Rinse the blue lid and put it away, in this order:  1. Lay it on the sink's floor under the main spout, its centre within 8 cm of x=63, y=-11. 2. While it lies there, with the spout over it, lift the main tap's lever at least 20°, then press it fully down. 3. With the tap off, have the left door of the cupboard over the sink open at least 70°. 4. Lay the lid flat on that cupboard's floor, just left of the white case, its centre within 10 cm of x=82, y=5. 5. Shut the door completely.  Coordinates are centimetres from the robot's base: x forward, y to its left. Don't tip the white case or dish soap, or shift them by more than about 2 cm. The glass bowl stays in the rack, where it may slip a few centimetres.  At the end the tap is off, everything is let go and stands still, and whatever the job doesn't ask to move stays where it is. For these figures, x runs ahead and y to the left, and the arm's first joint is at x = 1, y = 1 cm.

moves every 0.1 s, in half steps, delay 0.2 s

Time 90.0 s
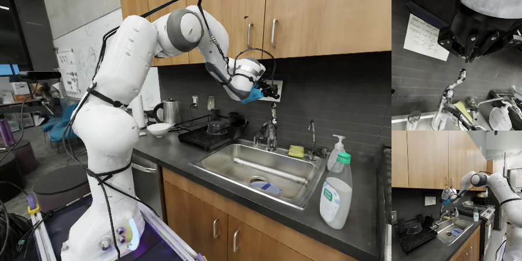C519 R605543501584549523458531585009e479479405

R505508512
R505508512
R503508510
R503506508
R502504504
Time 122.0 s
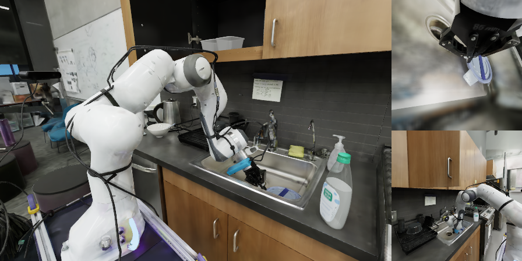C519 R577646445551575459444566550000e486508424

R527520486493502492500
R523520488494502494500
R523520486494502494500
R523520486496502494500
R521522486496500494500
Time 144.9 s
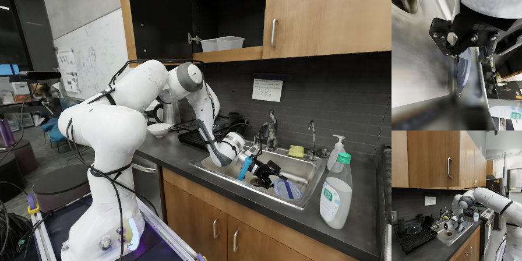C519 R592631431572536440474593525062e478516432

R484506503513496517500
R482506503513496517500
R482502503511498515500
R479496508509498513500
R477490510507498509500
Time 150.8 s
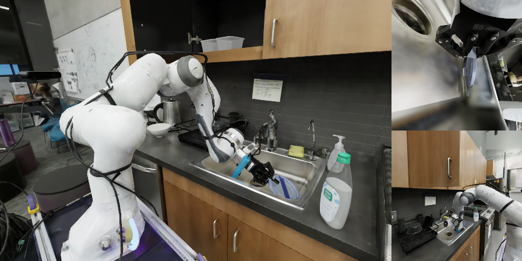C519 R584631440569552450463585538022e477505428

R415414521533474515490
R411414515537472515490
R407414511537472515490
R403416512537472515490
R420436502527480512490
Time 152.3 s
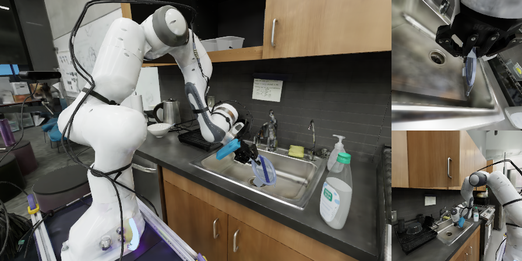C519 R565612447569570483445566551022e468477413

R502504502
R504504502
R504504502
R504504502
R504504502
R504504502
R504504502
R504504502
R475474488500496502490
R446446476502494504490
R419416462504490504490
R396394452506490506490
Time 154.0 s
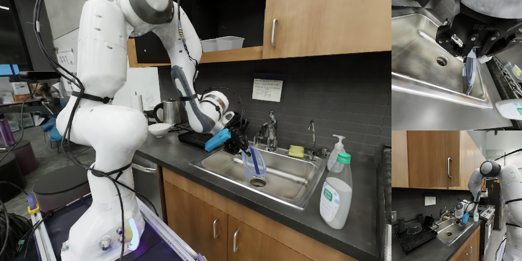C519 R550596441568573492439562550022e457462391

R441344471494476500490
R454330478492474499490
R467326485492474499490
R475328488490472499490
R477332490488472499490
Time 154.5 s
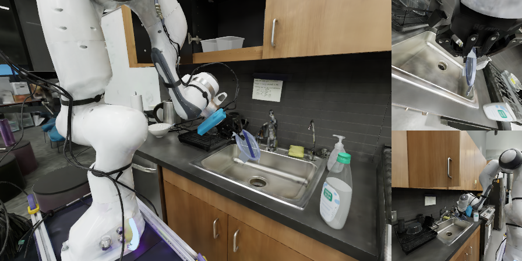C519 R544571439569572500434564540022e446455366

R479334492488470497490
R480338496488470497490
R482340497488470499490
R484338501486470499490
R488336505486470497490
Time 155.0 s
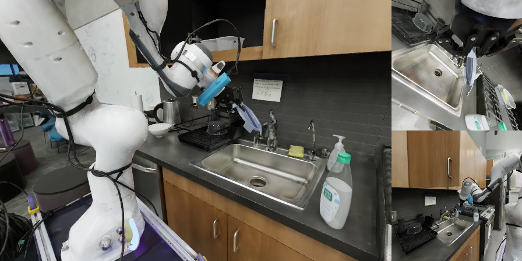C519 R543541440571570509430567526022e437457344

R487336511488468497490
R487338517488468497490
R482342527488466495490
R479344536488464495490
R474348548489460493490
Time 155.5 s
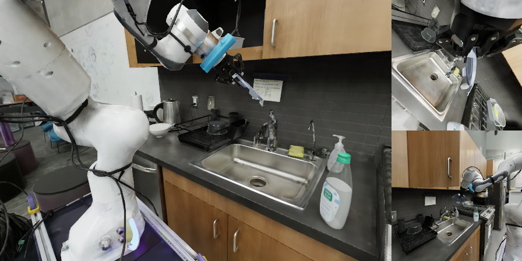C519 R543512443571567519430571510022e434461331

R472350556489458491490
R467354565491458489490
R465360571491456489490
R462364579493456489490
R462366583493454487490e530490524
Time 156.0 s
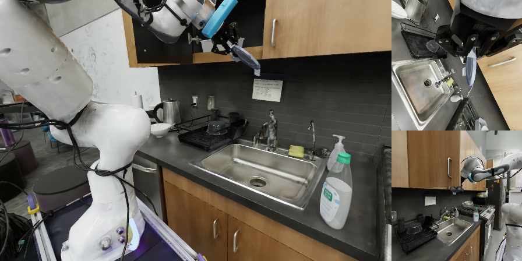C519 R539482455571561536438578490022e439463328

R471372595493452487490e535484539
R480378606495450484490
R497400613495454484490
R511422611495458484490
R518440605495464486490
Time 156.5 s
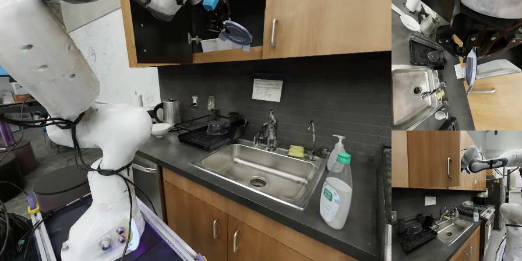C519 R534461471564555554451583474022e445461333

R517454583497472490490
R518464573497478492490
R517470563499480492490
R517474559500480494490
R514476553500482494490
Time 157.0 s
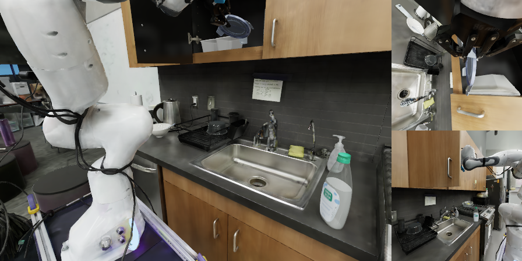C519 R538457483559552561460585467022e451459341

R512476545500484494490
R507476540500486494490
R505478536500488496490
R505480532500488496490
R505480532500488496490
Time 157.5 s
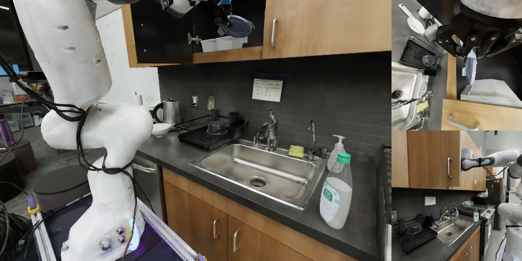C519 R540456489557551565464586464022e453458346

R505480532500488496490
R502480526500490498490
R500480520500492498490
R497482516500494498490
R497482512500494498490
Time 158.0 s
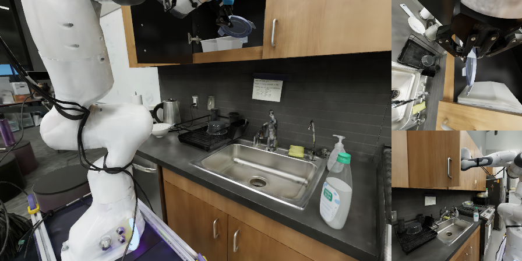C519 R541455492556551566466586463022e454458349

R497484512500494498490
R497484510500494500490
R497486510
R498490506
R500496504
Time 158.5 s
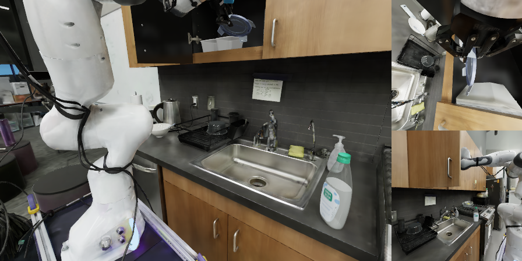C519 R541453493554550567467586462022e454457350

hold
hold
hold
hold
hold
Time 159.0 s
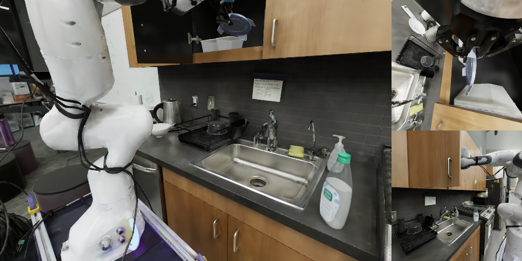C519 R541453494554550567467586462022e455457352

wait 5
R518506521
R538510543
R546510551
R557506566
R562504573501502492490
R558498568501502492490
R559500566499504490490
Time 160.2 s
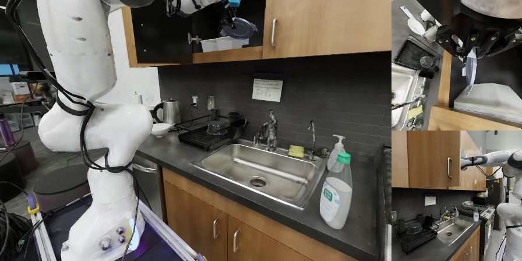C519 R548457501551552568465585461022e455456361

R557498560499504490490
R552496550499504490490
R547494540499506488490
R543494533499510486490
R542504525497510488490
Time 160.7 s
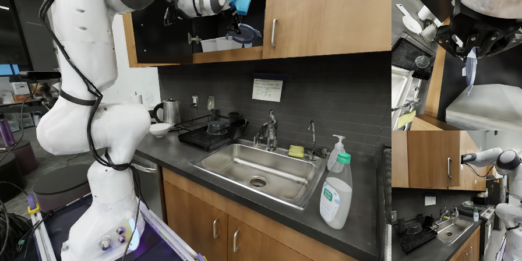C519 R555459513549551571466586462022e450457381

R545514516495510492490
R543518509496508494490
R536514501496506498490
R530516498
R526520496
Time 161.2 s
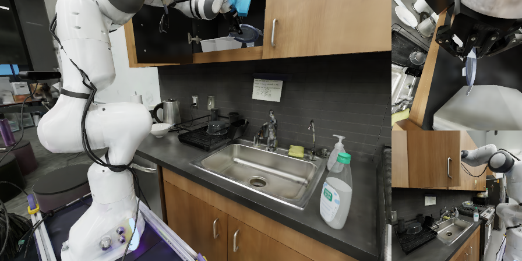C519 R559459517553549569469587462022e444459393

R524524496
R524526496
R522522494
R521518492
R519514492
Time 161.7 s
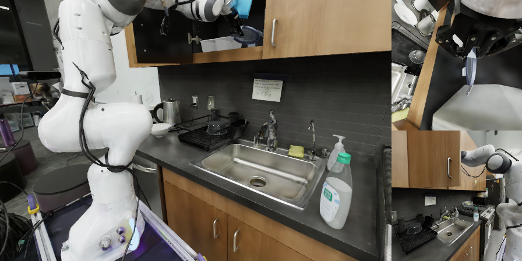C519 R560462518553550569469587462022e444460396

R519512492
R519510492
R519510490
R517508493
R510506495
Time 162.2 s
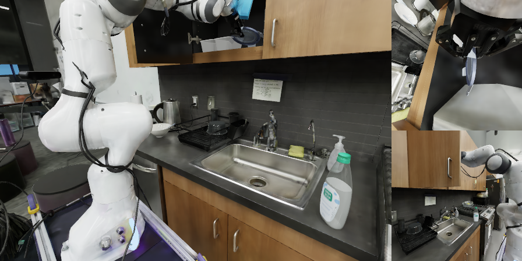C519 R561463518554550568468587462022e444460396

R504502500
hold
hold
hold
hold
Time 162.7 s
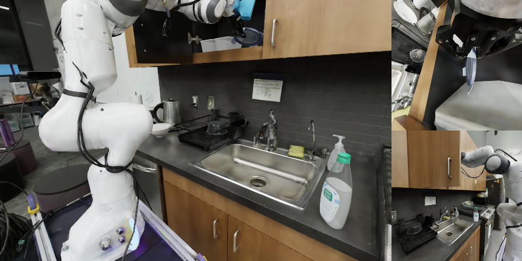C519 R562463517554550568468587462022e444460397

R500524498496500504540
R500546498491500507540
R493552489487500511540
R484550479485500513533
R475536466483502513524
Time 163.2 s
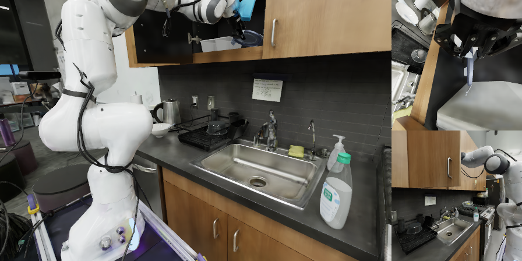C519 R562466517553553566466585459042e444460397

R468524454483502515514
R449504442485502515500
R439492437491500515500
R444496446495498514500
R455516463501494516500
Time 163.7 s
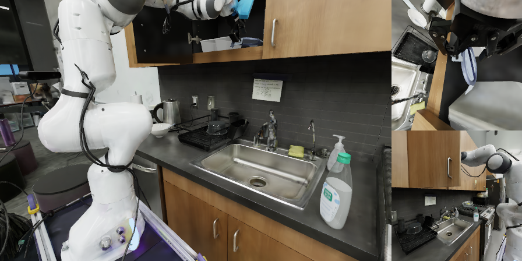C519 R558466511553562558462578450066e445459391

R442508456503494516500
R422486448503494514500
R397458440505494510500
R388438431507494508500
R417458444506496506500
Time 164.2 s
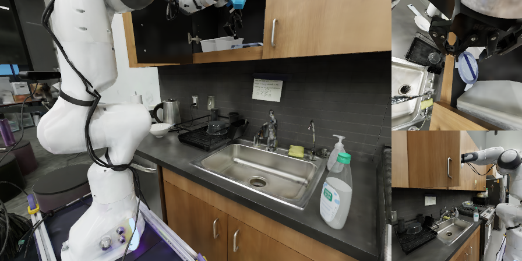C519 R549461502550566556459575449066e453456372

R445488464504496506500
R473518486
R486532499
R488532503
R488528505
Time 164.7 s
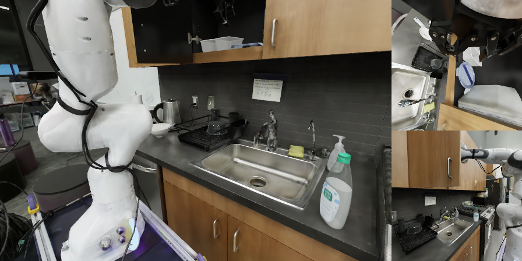C519 R540453495547565560458576450066e456456359

R490520505
R492510503
R496500502
R498496502
R500496502
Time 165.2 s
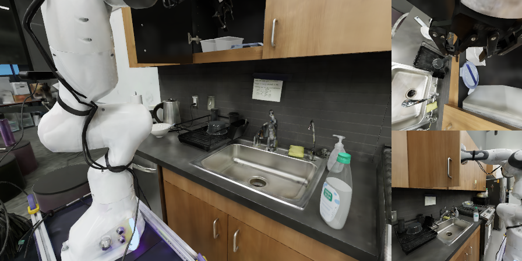C519 R539457495547566558457575449066e456457358

hold
R502500504
R504500504
R504500502
R504500502
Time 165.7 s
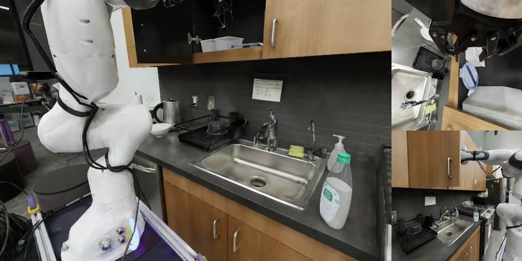C519 R538456495546566560458575450066e457457356

R504500502
R504500502
R504498502
R481496483500504498460
R457492463500508498460
R431488445500510498460
R438494447500506500460
R435496435500506500460
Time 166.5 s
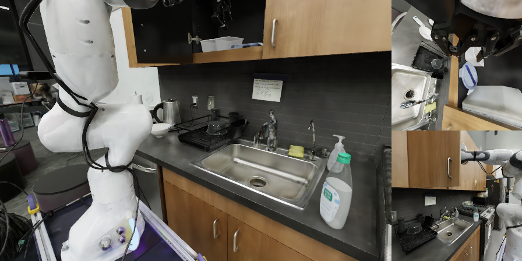C519 R535455494550564558457577452042e456457354

R432500427498506502469
R423500420498508502479
R437502433498506502489
R434502431498508500500
R432504429498510500500
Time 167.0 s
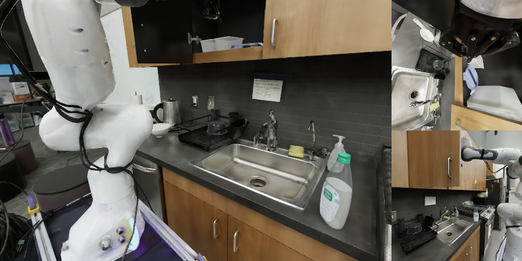C519 R522452484552563557456578455000e454459343

R424504424498512498500
R439504435496510498500
R437504433496510498500
R436504429496510498500
R428502423496512498500
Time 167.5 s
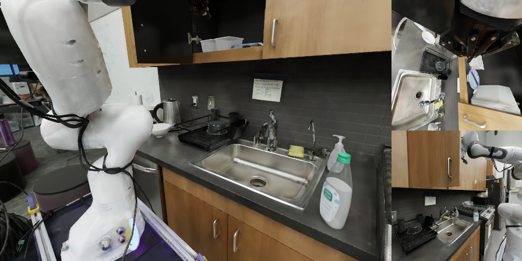C519 R511451476555562555454578458000e450462333

R443504434496510498500
R440504432498512498500
R440504428498512498500
R432504423496514496500
R445504436496512496500e457518459
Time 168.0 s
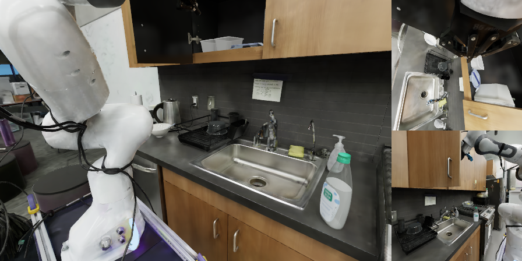C519 R501449467557562554452578460000e447464327

R443504434496512496500e453518460
R438506433496512496500
R428508427496514498500
R439510441496510500500
R433512443496510500500
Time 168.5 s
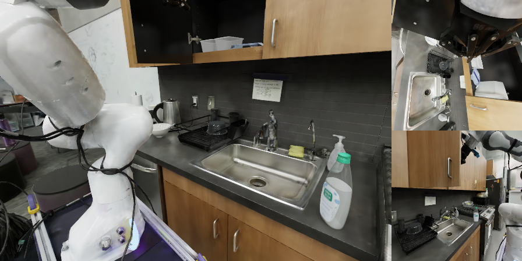C519 R488446457563560550452580464000e442468320

R427514444494510502500
R415514441494510502500
R432516451494508502500
R428516456494508502500
R422518456494508502500
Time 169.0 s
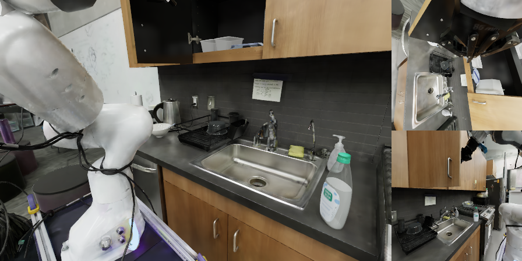C519 R476445449565558549452581467000e439471316

R410520455494510502500
R427518464494508502500
R423520468494508502500
R420520474492506505500
R406522475492506505500
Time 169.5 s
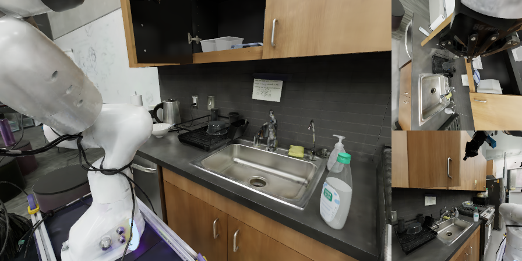C519 R463445444567558547452582469000e436472313

R424518480492506505500
R420514482492506503500
R417514487492506505500
R403516492492504505500
R421516496492504505500e451488518
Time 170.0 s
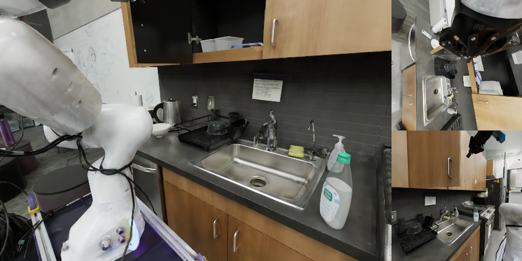C519 R451446442567557547452582469000e433472313

R421516510490504505500e448480530
R422516522490506505500
R410516533490506505500
R428516530490506505500
R440514547488506505500
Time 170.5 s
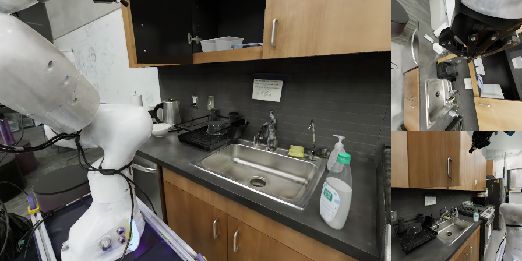C519 R436447443567557548452582470000e429471316

R451514564488506505500
R450512580488504505500
R459514565488504505500
R478512574490504505500
R494508577492504505500
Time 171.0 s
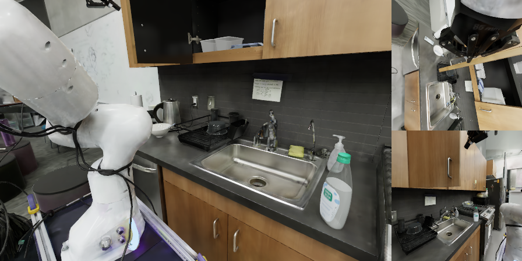C519 R427448454567557547452582469000e424465325

R502506580494502504500
R503504566494502502500
R512504553494502500500
R519502541494502500500
R523502534
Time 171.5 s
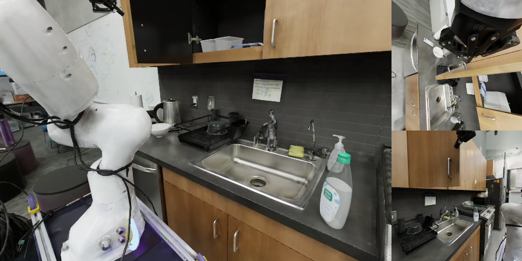C519 R428449464566559546450581468000e423461333

R524502530
R524502526
R522502524
R520502523
R520502523494500498500
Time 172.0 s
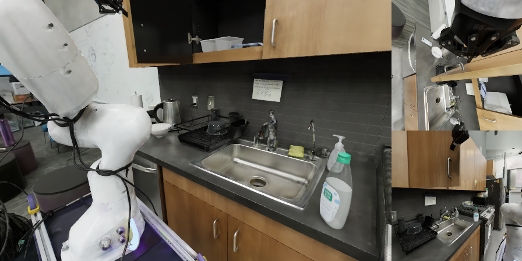C519 R432449469566560545449580469000e423460336

R520502521494500498500
R516502519494500496500
R511502515494500496500
R507502511494500496500
R505502510492500499500
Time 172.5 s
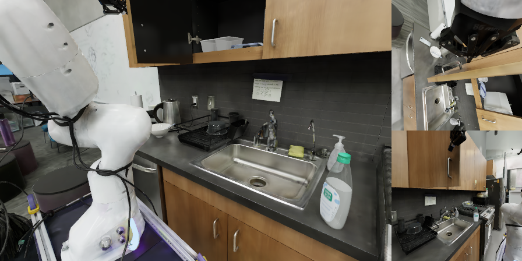C519 R434448471567559545449580470000e423460337

R505502510492500499500
R505504510492500499500
R503504508494500498500
R500504504
R496502500
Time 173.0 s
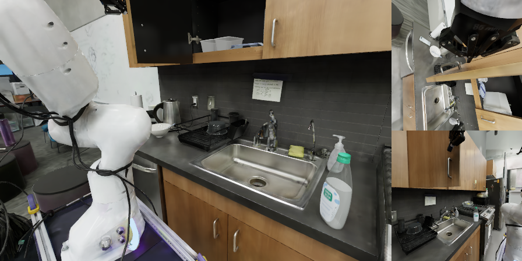C519 R436448472567559544449580469000e423459338

R496502496
R496502494
R497504492
R497504492
R498504494
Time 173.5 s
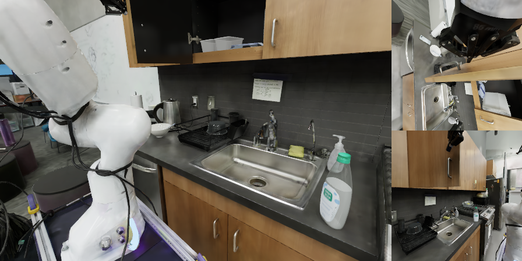C519 R435448473567559544450581468000e422459339

R498504494
R500502496
hold
hold
hold
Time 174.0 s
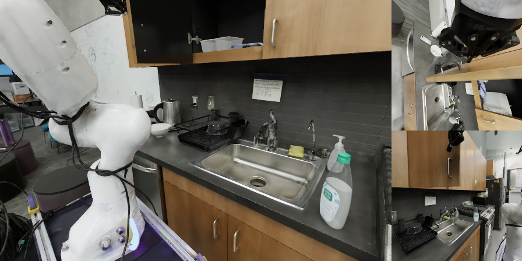C519 R435448472567560544449580468000e422459338

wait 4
R517502491
R533502481
R556502468
R571504458
R583506455502496498500
R593506453
R593508455504494498500
R568508469504494498500
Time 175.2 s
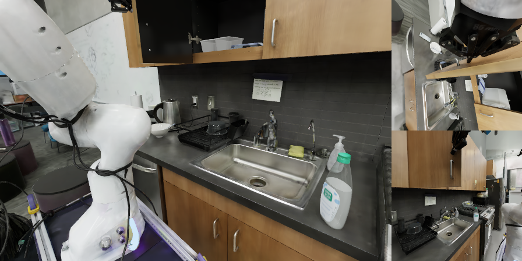C519 R449448464567561542449579467000e424462332

R566510475504494498500
R571510480504492496500
R583508479504492496500
R567506487504494494500
R571504488504494494500
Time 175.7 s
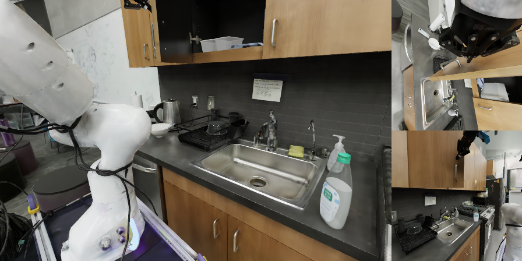C519 R462448458566561543448579467000e425465325

R578504492503494492500
R590504493503494492500
R574504496503494492500
R578504498504494494500
R578502502504494494500
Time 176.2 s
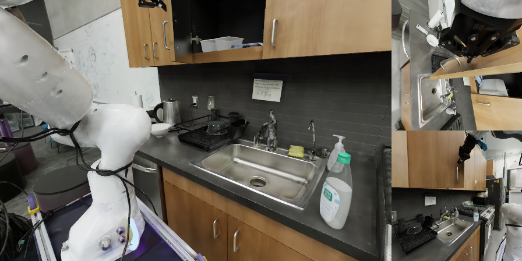C519 R476448454566561544449579467000e428467321

R589502503503494492500e519506490
R569502507503494492500e515504493
R575502510503496492500
R581502512503496492500
R595502515501496492500
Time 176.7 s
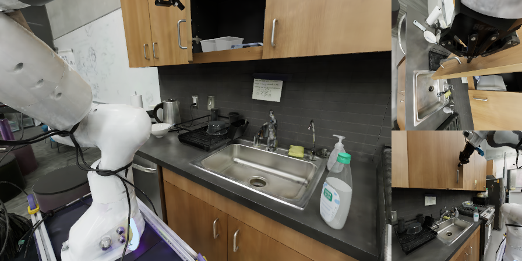C519 R491448452566560546450580467000e430468319

R577502516501496492500
R584502521501498492500
R586502527501498492500
R595500533501496492500
R577498530499498492500
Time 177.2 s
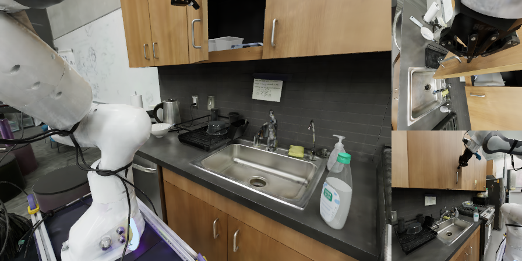C519 R504449452566559547450581468000e432468320

R581496536499498492500
R584492542499498492500
R594490547499496492500
R578490544499498492500
R582490550499498492500
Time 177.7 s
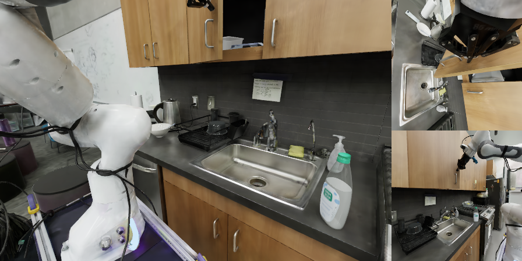C519 R518450454566558548451581468000e435465323

R583490556499496492500
R589490563501496492500
R573490556500496494500
R573492562500496494500
R575490566500496494500
